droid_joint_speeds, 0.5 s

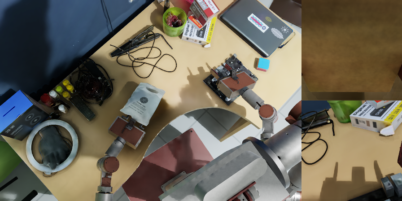R joints 70 -106 -55 -116 58 44 -47, 397 -416 151, 94 2 -34, -9 -95 -31, 84. L joints -81 -90 126 -99 -56 32 64, 435 9 56, 43 -87 -23, -90 -44 0, 64. Camera 127 151 1406, 24 -16 -96, -53 -85 1

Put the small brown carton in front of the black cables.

[0.00, 0.00, 0.00, 0.00, 0.00, 0.00, 0.00, 0.00, 0.14, 0.23, -0.26, -0.20, -0.18, -0.09, 0.00, 0.72]
